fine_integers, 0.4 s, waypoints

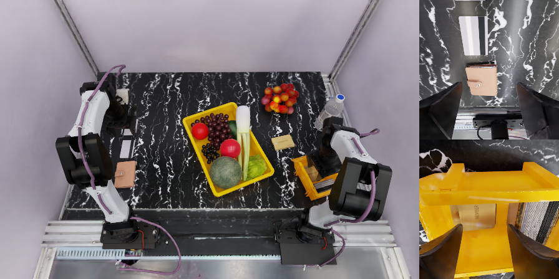R 214 -378 56, -3 -25 -97, -95 -30 11, 57. L 341 350 140, 18 -1 -98, 1 -100 1, 71. Camera -172 14 963, 50 1 -86, 0 -100 -1
21373,-37788,5557,23643,-17091,1777,5698,34134,35003,13959,31163,164,2813,7131

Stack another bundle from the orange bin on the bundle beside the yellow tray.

22381,-38026,5609,23923,-17174,2408,5807,34110,35012,13967,31165,165,2814,7176
